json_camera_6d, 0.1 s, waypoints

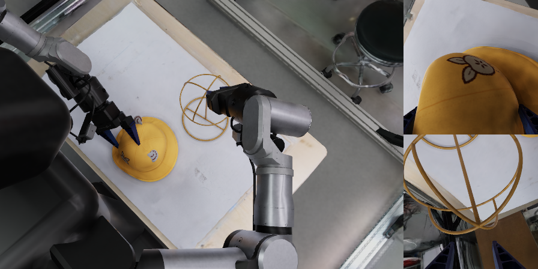R 36 -114 929, -35 -22 91, -92 28 -29, 37. L -232 32 1097, 45 80 39, -78 14 61, 92. Camera 1168, 1 -26 -96
{"right": {"position": [0.036, -0.114, 0.929], "rotation": [0.191, 0.935, 0.298, -0.916, 0.279, -0.287], "gripper": 0.037}, "left": {"position": [-0.232, 0.032, 1.097], "rotation": [-0.433, 0.581, -0.689, -0.779, 0.144, 0.611], "gripper": 0.092}}

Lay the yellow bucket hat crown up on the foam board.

{"right": {"position": [0.022, -0.117, 0.950], "rotation": [0.186, 0.935, 0.302, -0.909, 0.280, -0.307], "gripper": 0.037}, "left": {"position": [-0.235, 0.030, 1.101], "rotation": [-0.417, 0.591, -0.691, -0.785, 0.149, 0.601], "gripper": 0.103}}
